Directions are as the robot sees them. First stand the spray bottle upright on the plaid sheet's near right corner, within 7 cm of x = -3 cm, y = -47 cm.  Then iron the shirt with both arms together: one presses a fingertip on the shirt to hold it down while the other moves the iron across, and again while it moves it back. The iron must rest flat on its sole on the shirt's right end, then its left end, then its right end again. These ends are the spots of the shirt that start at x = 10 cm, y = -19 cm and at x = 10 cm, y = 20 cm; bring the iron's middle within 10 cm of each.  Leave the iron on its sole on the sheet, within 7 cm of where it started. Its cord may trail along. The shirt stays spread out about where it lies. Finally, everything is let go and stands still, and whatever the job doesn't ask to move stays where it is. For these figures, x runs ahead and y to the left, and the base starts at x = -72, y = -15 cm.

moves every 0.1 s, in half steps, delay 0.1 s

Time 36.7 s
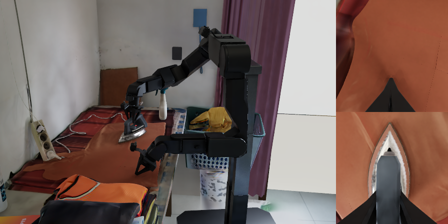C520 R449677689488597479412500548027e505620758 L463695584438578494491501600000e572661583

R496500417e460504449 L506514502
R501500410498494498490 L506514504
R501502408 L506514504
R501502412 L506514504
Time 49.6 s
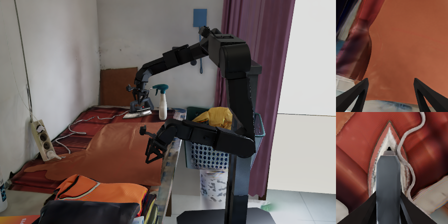C520 R450679777484598486434500575027e522592784 L475676584440580495492501600069e579659580

R486500475
R486500475
R488500475496498502540
R488502475496496502540
R490500477496496502538
R493496489498498502518
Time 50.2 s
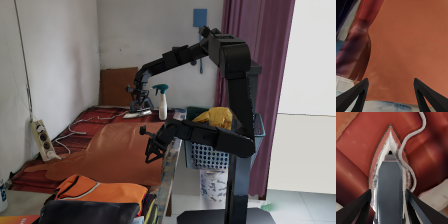C520 R449680775483597484434501575059e522593783 L475676584440580495493501600069e579659580

R498492502
R498492502
R500494502
R500496502
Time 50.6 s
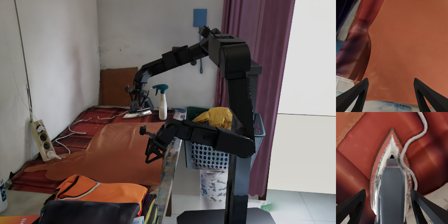C520 R449680774483597484434501575069e521593783 L475676584440580495493501600069e579659580

R500470502
R502442502
R498406502
R496388498
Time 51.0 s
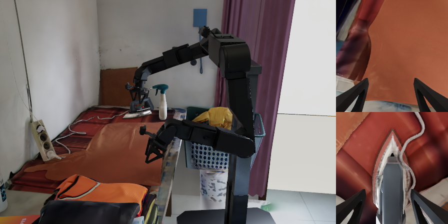C520 R449673775485598484434502575069e523590785 L475676584440580495493501600069e579659580

R494388496
R495394492
R497438492
R496476494
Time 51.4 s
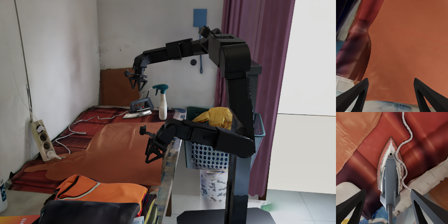C520 R448654775483597484434501575069e528583788 L475676584440580495493501600069e579659580

R502502496
R504502496
R504502496
R504502496
R504502498
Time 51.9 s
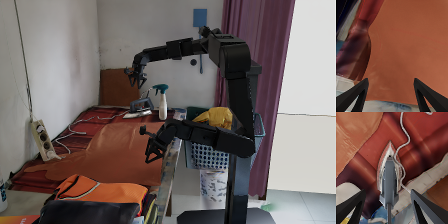C520 R448651774482597484433500575069e528582788 L475676584440580495493501600069e579659580

R504502500
R504502500
hold
hold
hold
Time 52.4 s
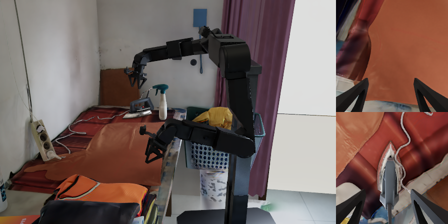C520 R448651774482597484433500574069e528582788 L475676584440580495493501600069e579659580

hold
hold
hold
hold
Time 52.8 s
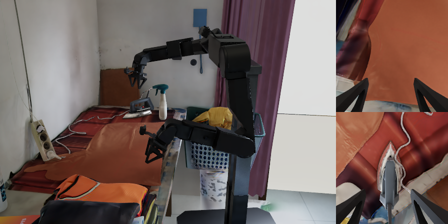C520 R448651774482597484433500574069e529581788 L475676584440580495493501600069e579659580

hold
hold
hold
hold
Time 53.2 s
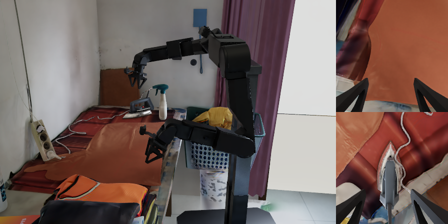C520 R448651774482597484433500574069e529581788 L475676584440580495493501600069e579659580

done
